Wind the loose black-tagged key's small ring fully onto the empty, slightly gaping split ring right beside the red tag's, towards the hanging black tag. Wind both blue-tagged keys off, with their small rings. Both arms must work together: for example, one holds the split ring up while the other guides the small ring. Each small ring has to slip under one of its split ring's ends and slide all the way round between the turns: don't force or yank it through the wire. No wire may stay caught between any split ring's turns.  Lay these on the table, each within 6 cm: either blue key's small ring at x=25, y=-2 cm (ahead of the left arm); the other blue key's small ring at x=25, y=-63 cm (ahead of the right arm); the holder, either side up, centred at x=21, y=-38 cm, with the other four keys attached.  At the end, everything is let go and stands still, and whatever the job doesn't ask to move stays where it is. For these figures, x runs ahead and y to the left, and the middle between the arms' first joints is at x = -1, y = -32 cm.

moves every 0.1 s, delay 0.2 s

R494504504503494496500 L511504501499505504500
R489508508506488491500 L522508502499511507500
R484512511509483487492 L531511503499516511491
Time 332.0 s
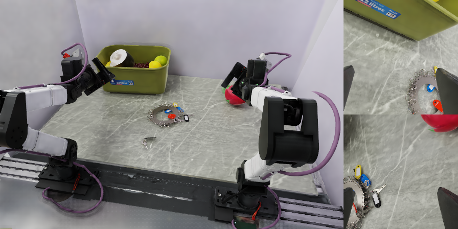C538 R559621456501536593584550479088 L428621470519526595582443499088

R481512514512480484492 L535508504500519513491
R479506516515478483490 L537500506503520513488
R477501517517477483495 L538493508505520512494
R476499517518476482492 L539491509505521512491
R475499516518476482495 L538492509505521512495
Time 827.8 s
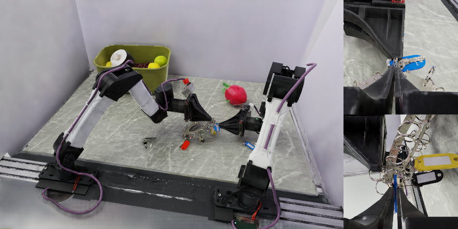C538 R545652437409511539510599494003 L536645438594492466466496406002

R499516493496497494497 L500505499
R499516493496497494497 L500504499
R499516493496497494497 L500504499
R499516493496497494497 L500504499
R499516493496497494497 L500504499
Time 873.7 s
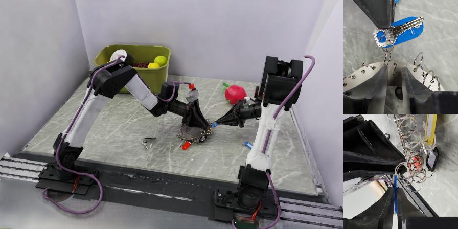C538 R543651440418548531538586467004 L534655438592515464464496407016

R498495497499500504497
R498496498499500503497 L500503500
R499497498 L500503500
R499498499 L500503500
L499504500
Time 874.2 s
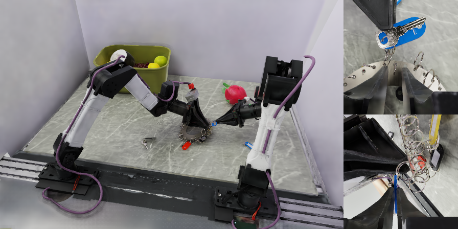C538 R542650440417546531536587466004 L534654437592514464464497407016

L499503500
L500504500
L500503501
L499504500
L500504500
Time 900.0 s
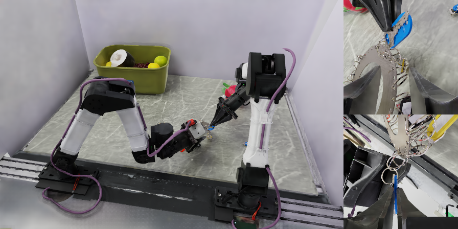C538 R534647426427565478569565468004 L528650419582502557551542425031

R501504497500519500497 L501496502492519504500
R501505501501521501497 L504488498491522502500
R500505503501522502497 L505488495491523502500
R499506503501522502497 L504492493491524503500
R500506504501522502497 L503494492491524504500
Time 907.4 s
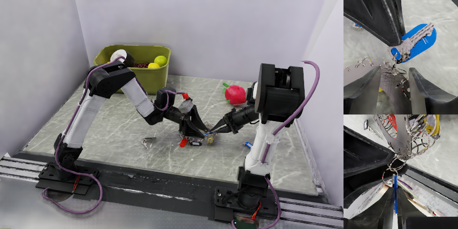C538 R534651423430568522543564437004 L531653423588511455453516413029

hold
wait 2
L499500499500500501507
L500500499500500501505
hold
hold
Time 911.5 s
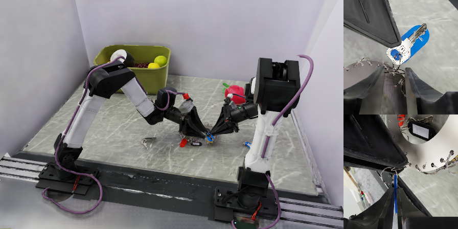C538 R534651422419557511558582500004 L531653422588511453452515414023

R498504493499495500497
R498504493497496500497
R498504493497497499497
R498504493496497499497
R499503495497498499497
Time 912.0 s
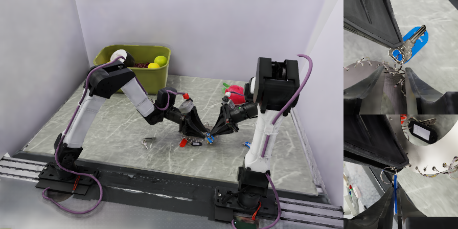C538 R533652422418556509557582509004 L531653422588511453452515414023

R500502496
R500502496
R500502496
R500502497
R500502497
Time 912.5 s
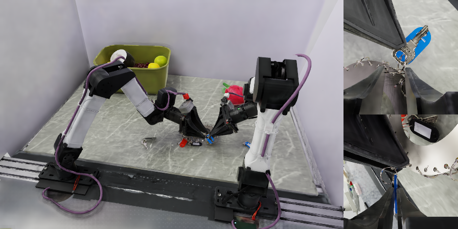C538 R533652421417556507556582509004 L531653422588512453452515414023

R500501498
hold
hold
hold
hold
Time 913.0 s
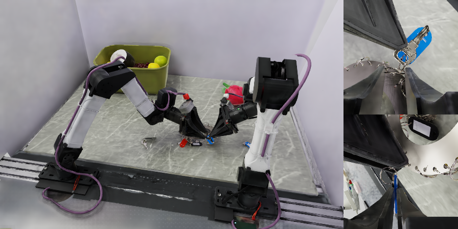C538 R533652420418557506557582508004 L531653422587511453451515414023

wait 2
R501501500504498500497
R501502499508494500497
R501503499512492500497
R501504499515489499497
R502504499516488499497
R502504499517488499497
R502503500513491500497
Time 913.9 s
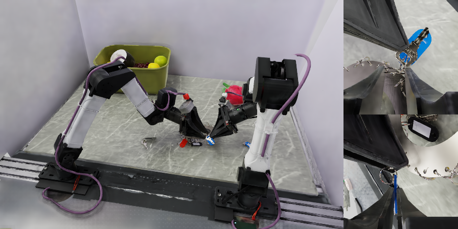C538 R533653420418557505557580518004 L531653422587511453452515414023

R502503500510494500497
R502502501507496500497
R503502500505498499497
R503502500504498499497
R503502500504499499497
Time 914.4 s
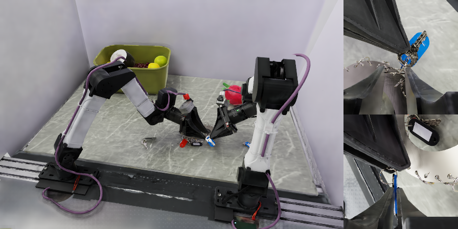C538 R533654419417556504555578530004 L531653422587511453452515414023

R502502500503499499497
R502501500
R502501500
R502501501
R502501500
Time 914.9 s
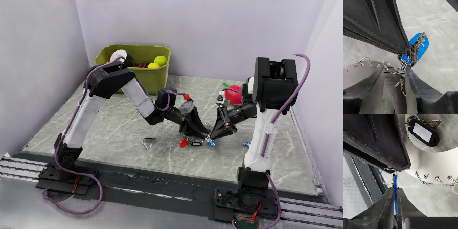C538 R533654419417556504554578533004 L531653422587511453452515414023

hold
hold
hold
hold
hold
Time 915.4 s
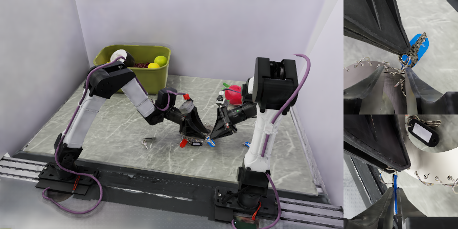C538 R533654419417556504554577534004 L531653422587511453452515414023

hold
R501498501495505498497 L499500501495499502490
R501496501491510496497 L499500501491499505490
R501495501487515495497 L500500502487498507490
R501494502484518494497 L500501502484498509490
R501493502482519494497 L501501503482498510490
R500493503481520495497 L501502504482498510490
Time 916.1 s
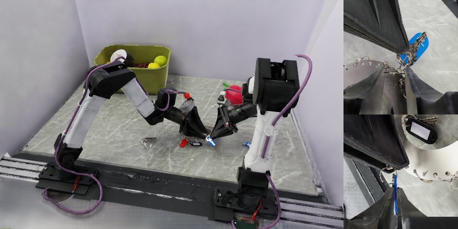C538 R533653419420559507559577526004 L531653421588511453452509413023

R499493505481521495497 L500503505482498510490
R499494507482522495497 L500506505482498511490
R499495508482522495497 L500508504482499511490
R499496509483522495497 L500509503481499512490
R499496510483522495497 L500511503481499512490
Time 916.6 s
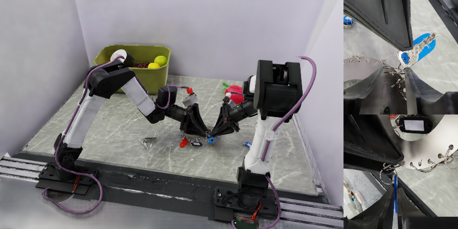C538 R534650419426567511567574496004 L532650422588510453454491412023

R498496510484522495497 L499512501481500512490
R498496510489517497497 L499512501485500510490
R498497509494512498497 L499512500489501508490
R498498508497507500497 L499512499492501506490
R498499507499504501497 L500512499494502505490
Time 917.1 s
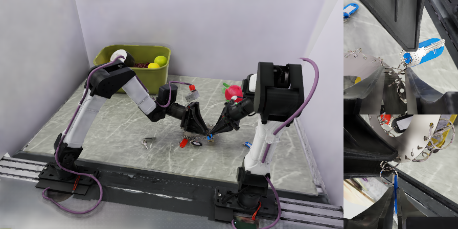C538 R534649420434574513568566468004 L532650423588509454458475413023

R498499507 L500512499495502505490
R497499507 L500512499495502504490
R497498507 L499511499496502504490
R496498506 L499510498497501503490
R496497504 L499507497498501503490
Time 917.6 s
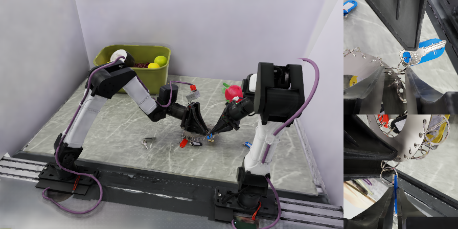C538 R535650421436575514567564463004 L532651423588510454458470414023

R497497502 L499506498
R497497501 L500503498
R498497501 L500502499
R498497501 L500502499
R498496501
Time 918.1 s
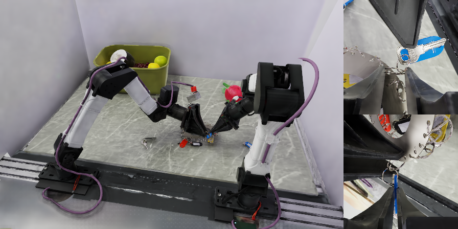C538 R534650422436575515567564463004 L532652423587511453458467415023

R498496501
R498496502
R498496502
R499496502
R499496502
R499496502 L500500500500500500509
R499496502
R498497501
R498497501
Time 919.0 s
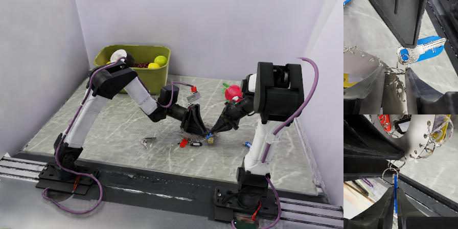C538 R534650422436575515567564463004 L532652423587511452458466416023

R498497501
R499498501 L500501499500500500514
R499498501
L500501500500499500496
R502504498 L500500500500499500487
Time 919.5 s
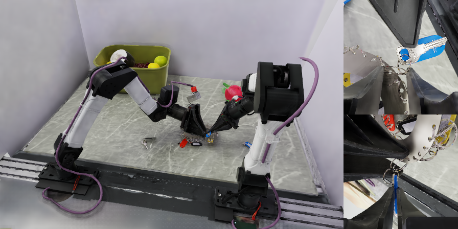C538 R533649423434573516565567464004 L532652423587511452458466416031

R502504498 L500501500500499500490
R501504497
R501504497
R501504497
R501504497
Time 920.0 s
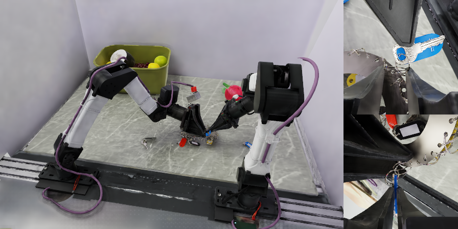C538 R533648423433573516564567464004 L531652423587510451457467416024

R501504497
R501504497
R501503497
R501503497
R501503498 L500500500503500498504
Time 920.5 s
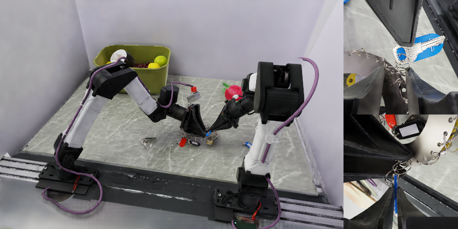C538 R534648423434573516565567464004 L531652423587511452457467416024

R501502499 L500500500506501497500
R500502500 L500499500509501495506
R500501501 L499498498511502494500
R501501502 L499498497516503491500
R501501503498502500497 L499496497520503489500
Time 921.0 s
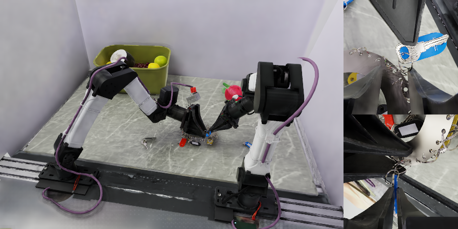C538 R534649423434574516566566464004 L532653423588511453458470414030

R501500504498503501497 L499494498523504488500
R501498504498503501497 L499493498524504487500
R501497505498504502497 L499492498525504487500
R501497506497504502497 L499492498525504486500
R500496506497504502497 L499492498519503490500
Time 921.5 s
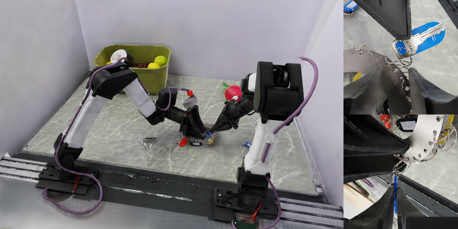C538 R534650423436575515567565463004 L531655423588511454455493411031

R501496506498504502497 L499491498513502493500
R501495506499503502497 L500489498508502495500
R501494506500502502497 L500486498506503496500
R501495506500502502497 L501485497504503496500
R501495505 L501485497504503496500
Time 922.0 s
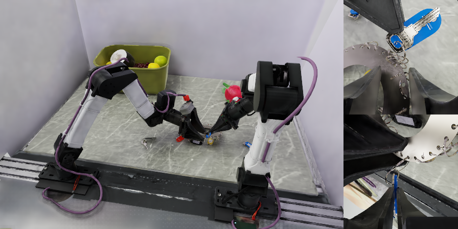C538 R534650423436575514566564460004 L531657424589512456455511412031

R500496504 L500486496502503497500
R499497503 L500487496502503498500
R500499502 L500489497501502498500
L500491497501502498500
R502503500 L500494497
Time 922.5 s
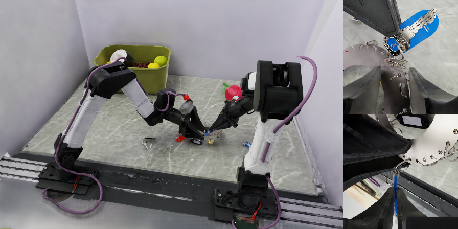C538 R533648424434574515564565459004 L531654424589512456455514412031

R502503500 L500497497
R502502500 L500498497
R502502500 L500498498
R502502500 L500498499
R502502500 L500498500
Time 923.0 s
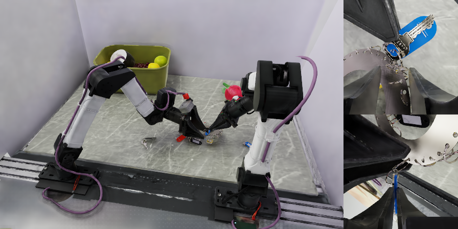C538 R533648424434573514563565459004 L531654423589512455454514412031

R502502500 L500498500
R502502500
R501502500
R501502500
R501502499
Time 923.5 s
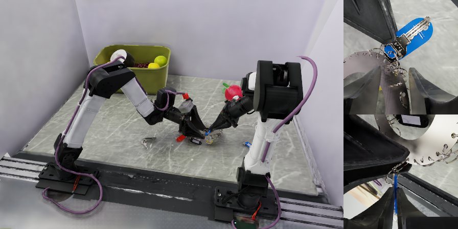C538 R533648424434573515563565459004 L531653423588511454453515413031

R501502499
hold
hold
hold
hold
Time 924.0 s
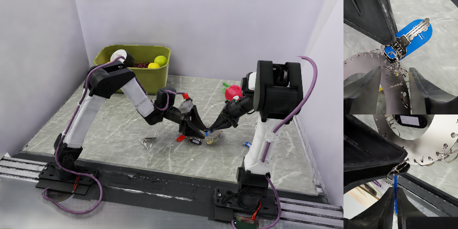C538 R534649424434574515564565459004 L531653423588511454453515413031

hold
L500500500500504500500
L499500500500508500500
L499499500500512500500
L501499500501514500500
L500502502501514500500
L497508503500514502500
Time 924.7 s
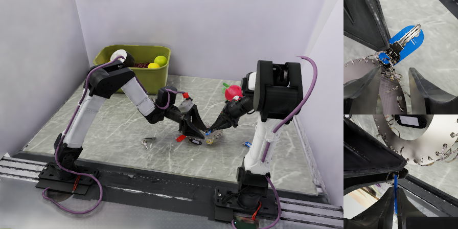C538 R534649424434574514564565459004 L531651421585510448447516417031

L495513503499510503500
L495517503498507504500
L496519503497503504500
L498519504497502504500
L498518504497501504500
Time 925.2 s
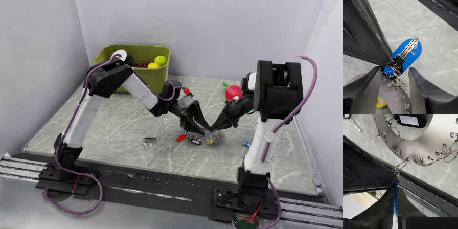C538 R534649424434574514564565458004 L531647421578509438437521425031

L498518504497501504500
L498516504497500504500
L499510503498500503500
L500502502
L502497502
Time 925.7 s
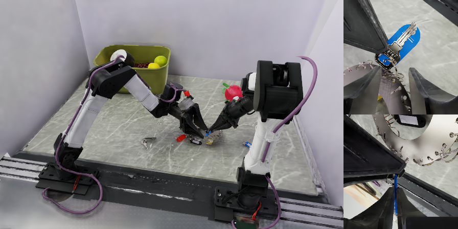C538 R534649424434574514564565458004 L530653421576511436436515425031

L501497501
L501497501
L500498501
L500498500
L500498500
L500498500
L500498500
L500498500
L501498501501500500494
L501498501501500500494
L501498501500500500492
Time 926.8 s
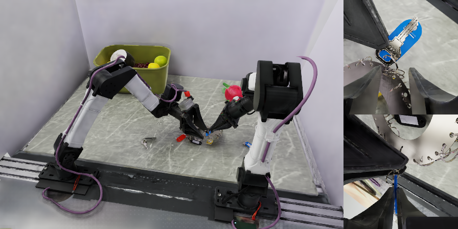C538 R534649424434574514564565458004 L530653422576511436436516425030

L501497501
L501497501
L501497501
L501497501
L501497501
L500498500500500500495
L500498500500500500495
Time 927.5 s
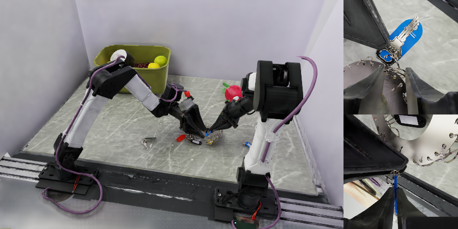C538 R534649424434574514564565458004 L531652422576511436435516425024

hold
L500499500500500500506
hold
L500499500500500500504
hold
hold
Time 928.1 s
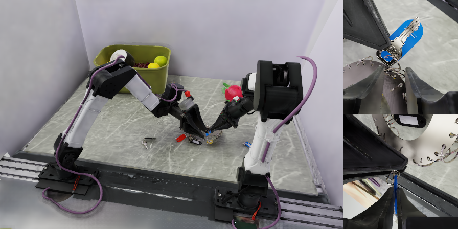C538 R534649424434574514564565458004 L531652422576511436435516425023

hold
hold
L500498500500500499490
hold
hold
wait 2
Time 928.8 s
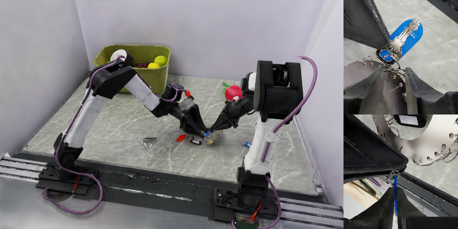C538 R534649424434574514564565458004 L530652422576511436435515425023

hold
hold
hold
hold
hold
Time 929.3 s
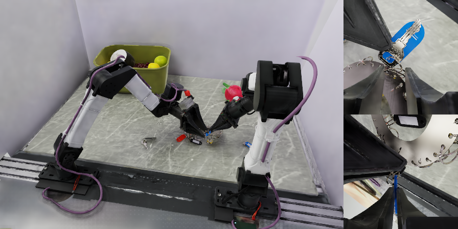C538 R534649424434574514564565458004 L531652422577510436436517425023

L499502499
L499502499
L499502499
L499502499
L499502499
L499502499
L499502499
L499502499
L499502499
L499502499
R499501497502501503497 L499502499
R498502495504501506497
R497504492506502509497
R496504488507502511497
R495503490510498509497
R495501493513494506497
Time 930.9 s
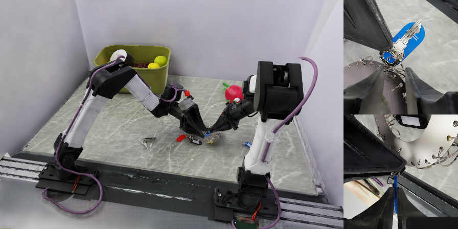C538 R533650423431570517560568458004 L530652422576510436436516425023

R496502495515491504497
R496503495516489504497
R496504494515488503497
R496505494515488503497
R496505494514488503497
